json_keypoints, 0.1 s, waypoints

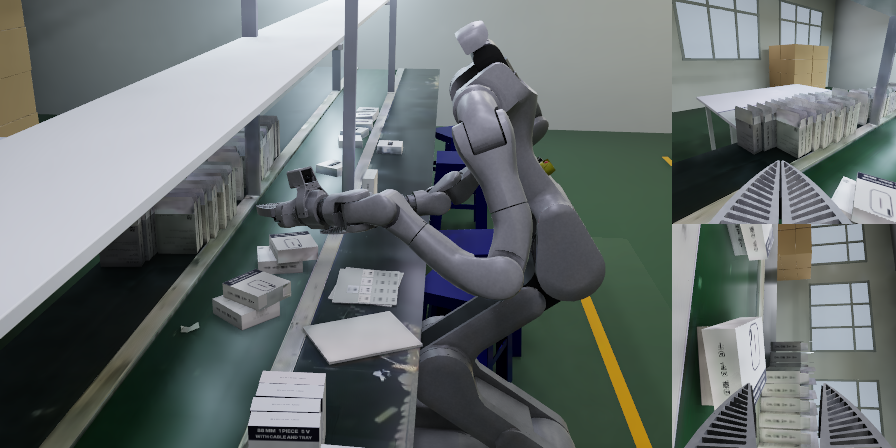R 389 -272 124, 97 24 -11, 12 0 99, 67. L 499 45 256, 74 -63 -24, -64 -76 0, 0. Base. Camera 127 1742 848, 10 -93 -34, -99 -11 0
{"right": {"points": [273.1, -299.8, 138.2, 383.8, -271.7, 81.2, 394.0, -271.5, 167.7]}, "left": {"points": [410.2, 120.0, 284.7, 492.7, 37.2, 255.7, 505.6, 52.5, 255.7]}, "base": [0.0, 0.0, 0.000]}

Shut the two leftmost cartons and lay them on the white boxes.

{"done": true}
